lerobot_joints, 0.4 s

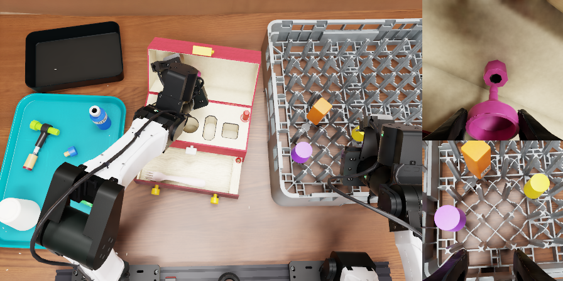R joints -3 53 55 -61 0 0, 236 -265 215, 55 -4 -83, -6 -100 0, 31. L joints -23 103 63 -3 -7 -37, 450 70 121, 71 -20 -68, 13 -91 40, 36. Camera 32 36 907, 33 -1 -94, -2 -100 1
{"right_j1.pos": -2.9, "right_j2.pos": 52.9, "right_j3.pos": 54.7, "right_j4.pos": -60.8, "right_j5.pos": 0.0, "right_j6.pos": 0.1, "right_grip.pos": 36, "left_j1.pos": -22.8, "left_j2.pos": 103.3, "left_j3.pos": 63.2, "left_j4.pos": -3.1, "left_j5.pos": -6.7, "left_j6.pos": -37.4, "left_grip.pos": 41}

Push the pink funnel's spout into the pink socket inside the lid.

{"right_j1.pos": -2.9, "right_j2.pos": 52.9, "right_j3.pos": 54.7, "right_j4.pos": -60.8, "right_j5.pos": 0.0, "right_j6.pos": 0.1, "right_grip.pos": 36, "left_j1.pos": -22.8, "left_j2.pos": 104.6, "left_j3.pos": 64.4, "left_j4.pos": -3.0, "left_j5.pos": -6.9, "left_j6.pos": -37.6, "left_grip.pos": 35}
